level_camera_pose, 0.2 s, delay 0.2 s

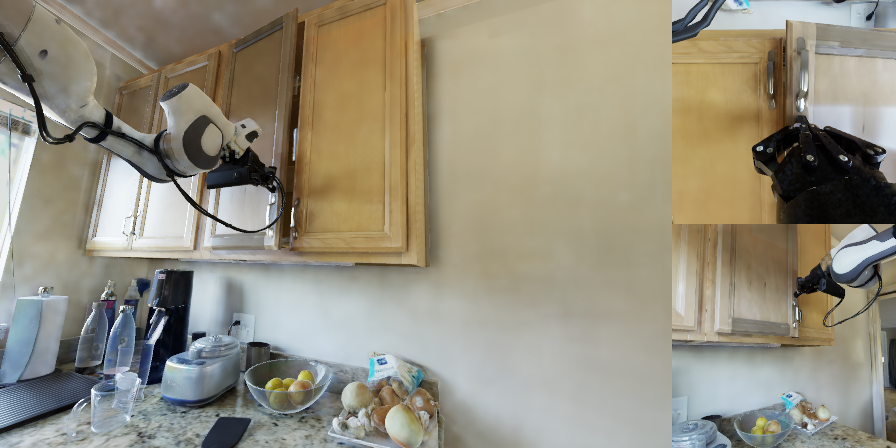R -204 -240 778, 38 29 88, -92 0 40, 0. Camera 446, -1 -17 98, 100 -4 0
R449440444538529588408500540000

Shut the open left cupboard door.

R454435451538526589408501539000
